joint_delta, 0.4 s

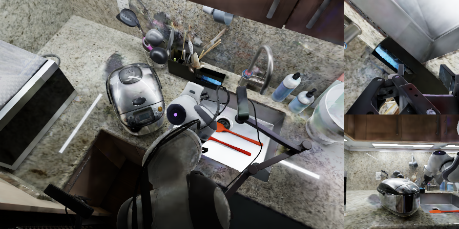R joints 16 39 -54 -122 -26 183 27, 570 -407 129, 28 -61 -74, 45 76 -46, 54. Camera 245 -1 1008, 34 -27 -90, -62 -78 0

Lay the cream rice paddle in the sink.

R605570390477626627639499
